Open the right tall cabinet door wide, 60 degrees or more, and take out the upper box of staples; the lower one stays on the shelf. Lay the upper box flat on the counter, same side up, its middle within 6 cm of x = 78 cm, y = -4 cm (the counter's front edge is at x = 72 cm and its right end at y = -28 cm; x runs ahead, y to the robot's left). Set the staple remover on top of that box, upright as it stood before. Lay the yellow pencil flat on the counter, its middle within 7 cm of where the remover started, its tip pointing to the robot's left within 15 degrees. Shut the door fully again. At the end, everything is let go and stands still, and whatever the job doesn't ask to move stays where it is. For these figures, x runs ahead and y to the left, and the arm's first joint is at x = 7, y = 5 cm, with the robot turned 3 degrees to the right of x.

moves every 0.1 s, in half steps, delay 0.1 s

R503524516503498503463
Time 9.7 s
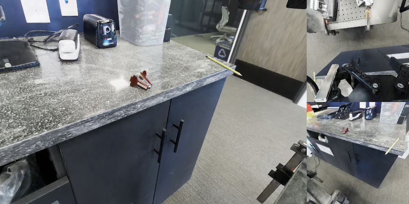C533 R530504301507600496415504447085e612394233

R504550535507498506463
R508572551510496509466
R510562545509496507476
R514566548511494506484
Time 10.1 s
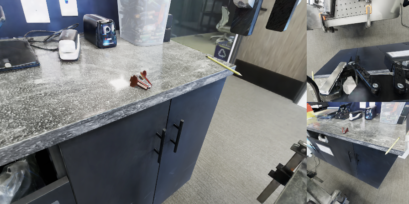C533 R530512306504600498415502447054e610394235

R512566554512494508493
R512574560515492509500
R513558547511494506500
R514562548511494506500
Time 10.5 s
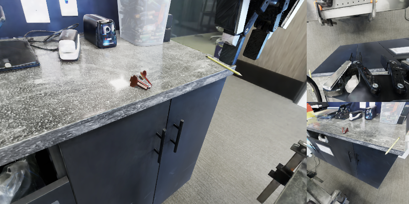C533 R531521313500600504415502447048e607395240

R511564552511492506500
R510572559512492508500
R511558547509492507500
R510562550511492506500
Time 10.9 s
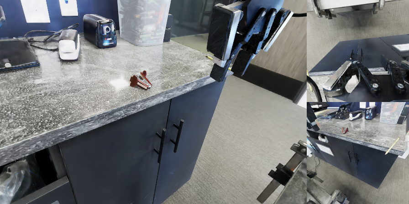C533 R532530319496600508416501446048e603397246

R509566553512492508500
R510574559515492509500
R510560545511494506500
R511564547511494506500
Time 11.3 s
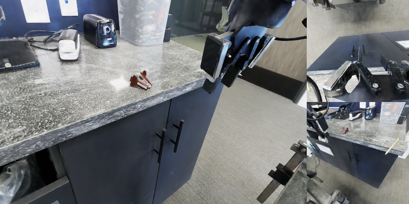C533 R533540326491599514417501444048e599400254

R508566551511494506500
R507574558512494508500
R506558545509496507500
R504564550509496507500
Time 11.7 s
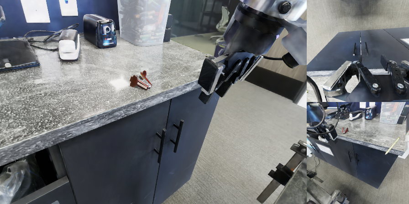C533 R535549332488598518418500442048e595404262

R501566558512496508500
R500574567515494509500
R499560555511496506500
R497566554511494506500
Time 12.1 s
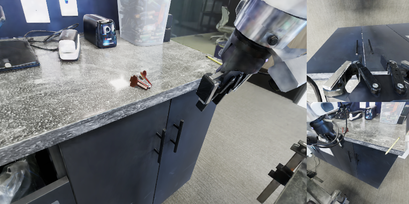C533 R536558338483596523419500442048e591410270

R494568557512494508500
R494576563515492509500
R496562552511494506500
R495568554510492504500
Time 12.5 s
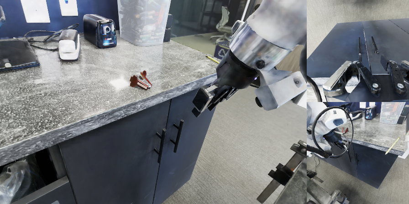C533 R537568344479594527419499441048e586418278

R491570560511492506500
R489574567514492507500
R486584569511492506500
R479590569510492504500
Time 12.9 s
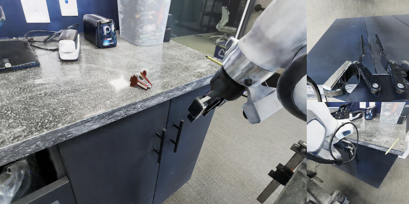C533 R536577351476592531420499440048e582428285

R474582563508492503500
R467576562507494501500
R464572559505494502500
R465562552505494502500
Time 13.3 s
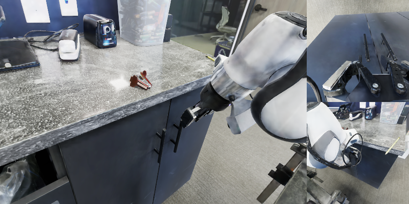C533 R533588357475591532420499439048e579440292

R468556544503496501500
R476538532
R483524522
R492512516502496499460
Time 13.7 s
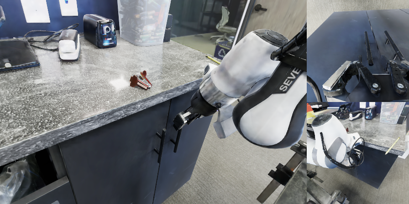C533 R530594361474591533421500439048e577447294

R495504513500498500460
R498502510500498500460
R497502508500498500465
R498504505499496498474
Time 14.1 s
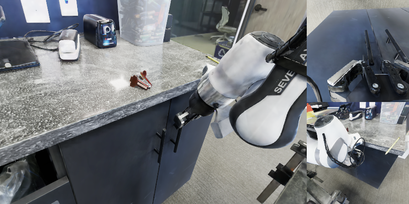C533 R530595363474591533421500439018e577448295

R499504503499496498482
R498504501499498498487
R498504501499498498487
R498504501499498498487
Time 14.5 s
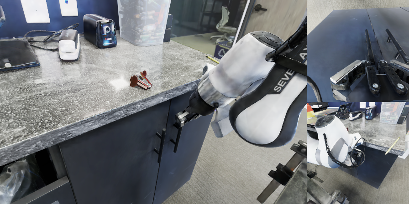C533 R530595363474591533421500439013e578448295

R498504501
R498504501
R498504501
R498504501
R511504489498496496490
R523504477495494493490
R540506461492490492490
R560506447489488489490
R582506433485486485490
R599506421482488484490
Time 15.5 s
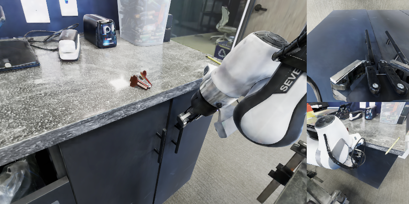C533 R532595361473591531425500434013e581447296

R612506420481490480490
R621504421481492480490
R619504428481492480490
R618504435481494480490
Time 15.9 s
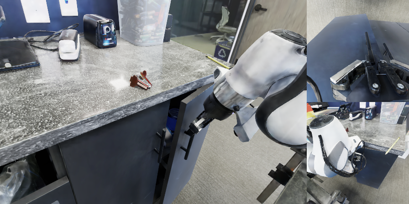C533 R541595353476594524430500429013e587442297

R607504446484496483490
R596504455487498484490
R577502466490500487490
R559502475491502489490
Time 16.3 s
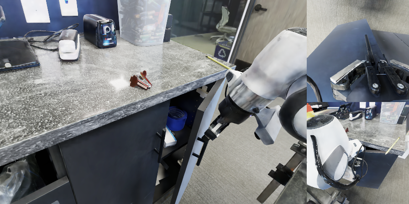C533 R550595348479596518433500426013e592439298

R546502481493504490522
R541502483494504492522
R537502484495504493521
R527496487496504495513
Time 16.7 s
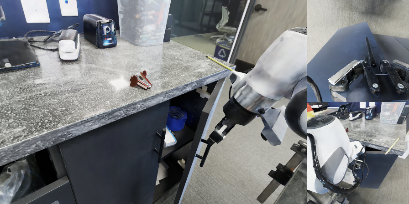C533 R554596347482597516432500427030e593438298

R517494489498502496505
R506490493
R500488496
R497488497
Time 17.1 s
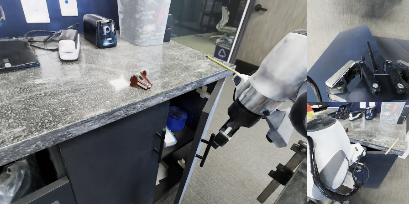C533 R557596346483597515431500427035e594438298

R497492499
R497496499
hold
hold
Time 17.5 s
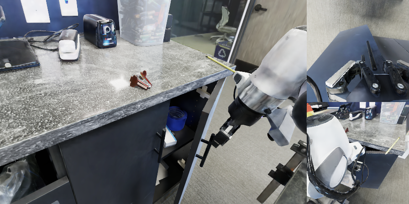C533 R556595346484597516432501427035e594436297

R498468490498506501500
R495432478498508501500
R479404461498514501500
R461388443498516501500
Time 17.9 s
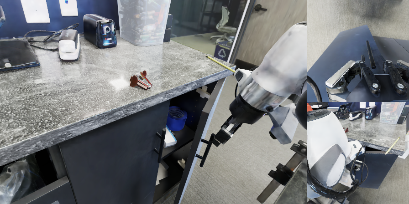C533 R556590345484597516431501428035e593432294

R443398433498518501500
R435416428497518499500
R440436434497518499500
R434452463500522500465
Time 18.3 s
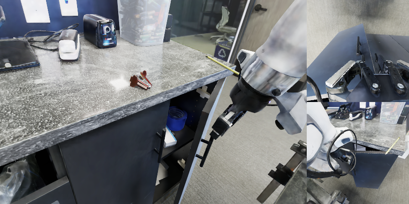C533 R547576335485598517426500433035e590421283

R429464491501524502465
R430474510501522502468
R426484536503524501477
R425490560503526501486
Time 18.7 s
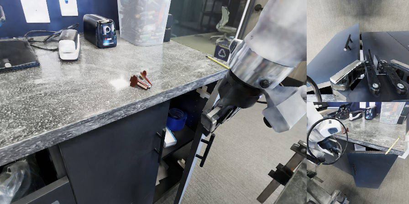C533 R537571332487597518419500441005e585417276

R429496569503524501495
R453506585503524503500
R478516598503526503500
R497524595503524503500
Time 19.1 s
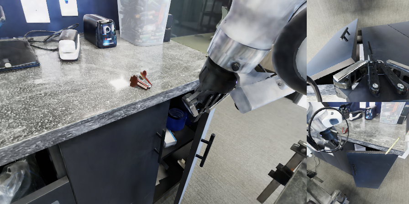C533 R530567341488597521413501450000e582418274

R522526582503522503500
R538526564503522503500
R550524542502522504500
R553520528502520504500
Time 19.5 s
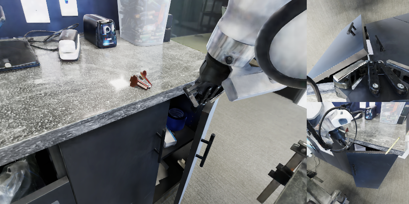C533 R536568350491597524409502460000e581419276

R564518512504522505500
R576518500505524507500
R590514497507528506500
R597510494507532506500
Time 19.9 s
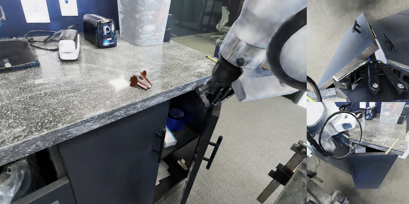C533 R546570351493596526405501470000e582419277

R591504494506530504500
R591500499506532504500
R591498505509532505500
R591498509509532505500
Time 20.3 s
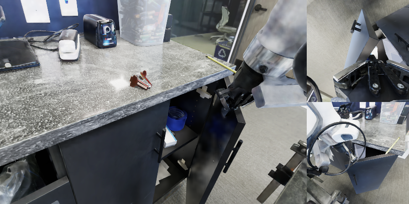C533 R560571351497596529401502485000e583419276

R590498518509532505500
R584498523508532503500
R572498526510528502500
R557498526508524503500
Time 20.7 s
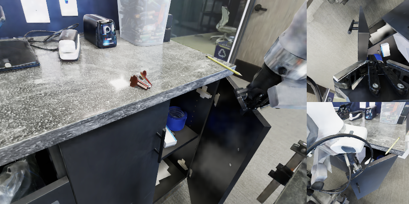C533 R574571353502595531400502501000e584418276

R545500524508520503500
R536502524508516503500
R530502524508514503500
R525504524507510501500
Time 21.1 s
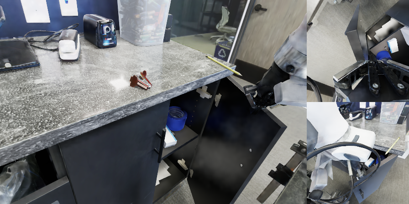C533 R580570354504595532400501509000e584418277

R523506523507510501500
R521506524507508501500
R521508524507508501500
R523510523507508501500
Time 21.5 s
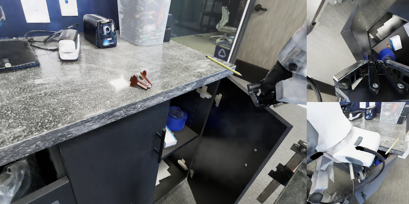C533 R582569356505594533401501513000e584418277

R517510521507506501500
R512512519507504501500
R510512518505504502500
R507512517504502500500
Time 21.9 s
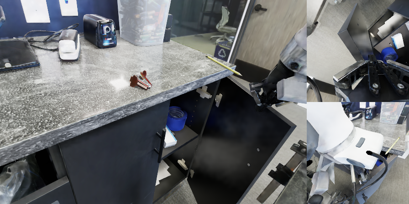C533 R584569356506594533401501516000e585418277

R505512517
R505512517
R505512517
R504510516
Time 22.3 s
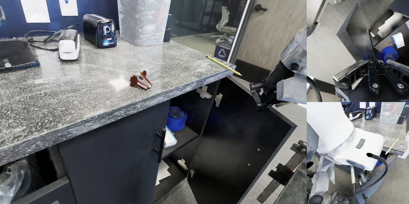C533 R584570356506594534401501517000e584419277

R501508513
R498504510
R496500506
R494498502
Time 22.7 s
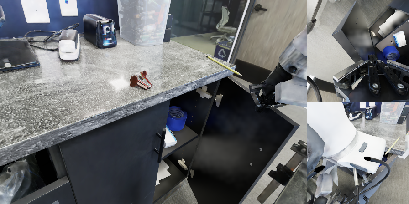C533 R585571358507593535401501517000e583420279

R496498500
R496498495
R496498495
R498498494
R498498496
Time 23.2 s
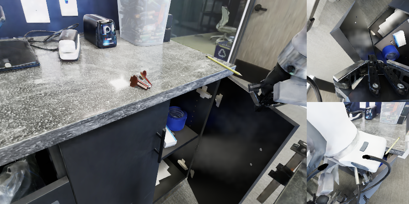C533 R584571359506593535401501517000e583420279

R500498496
R501498497
R501496497
R501496497
R501496497
R501496497
R501496497
R501496497
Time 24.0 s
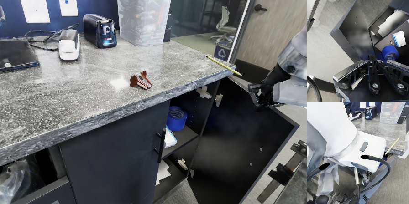C533 R584571359506594535401501516000e583420279

R473504487503490501500
R445514478503482501500
R426520468504476500500
R415530477504470500500
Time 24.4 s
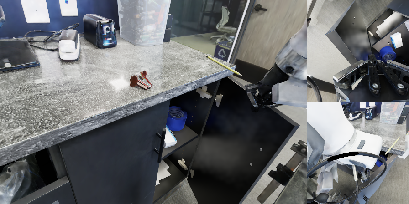C533 R579571357503593536401500510000e582421279

R410542488506466500500
R418548502506466500500
R421556518508464499500
R420562532508460499500
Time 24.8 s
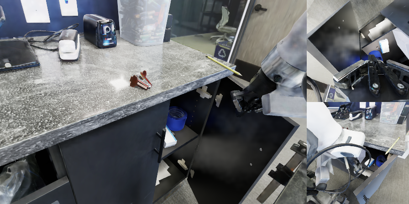C533 R566574354497593537400499495000e579424279

R422564537508462499500
R424574541508464499540
R428584541506468500540
R428592541506468500540
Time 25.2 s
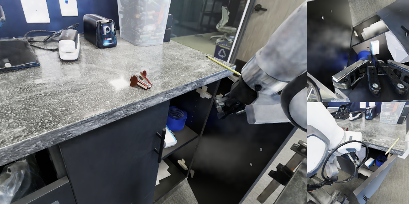C533 R555581358491592539403500478011e575431283

R447578533504476500540
R455586532504482500540
R459594532503486501540
R455606532503486501539
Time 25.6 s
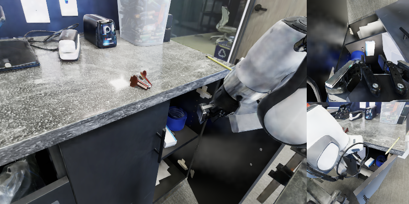C533 R549589362488591539405501469045e572441287

R463590526503488501531
R470598526503490501522
R472604527503490501514
R473612529501492502506
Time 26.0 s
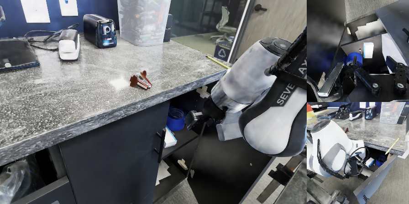C533 R545599365487591539406501466076e571451291

R474620531501492502500
R477626533501494502500
R481622532501494502500
R476618536
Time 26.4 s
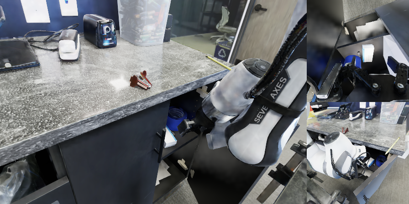C533 R542612369486591539406500465076e570463295

R472610538499494498500
R471600538497494499500
R474580531497494499500
R476570525497494499500
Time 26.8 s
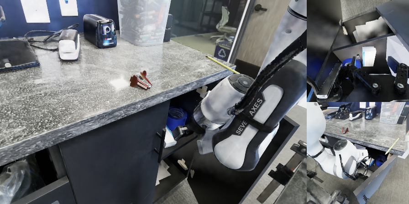C533 R539622375485591539406499465076e572475297

R481562521497494497500
R481560517497494497500
R483556511497494497500
R486554508498494496500
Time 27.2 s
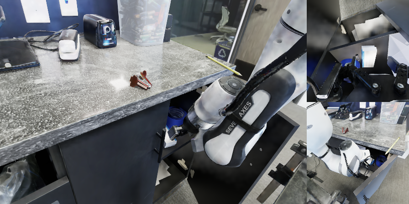C533 R537625379485591538406499465076e574481298

R489552505498494496500
R488552503498494496500
R489552500497494497500
R488550498497494497500
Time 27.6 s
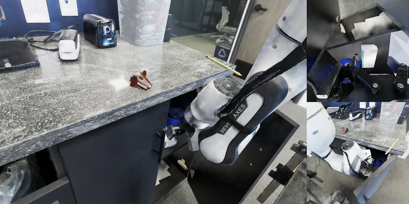C533 R535628382485591538407499464076e575484298

R493544494497494497500
R497540493498496496500
R497538488498496496500
R498538486498496496500
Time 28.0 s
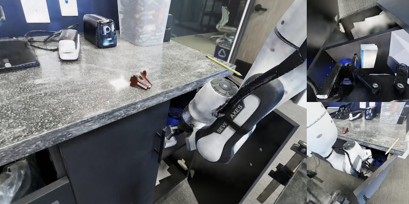C533 R535629383484591538407499464076e576486299

R500536485498496496500
R500536485497496497500
R500532485
R499522492
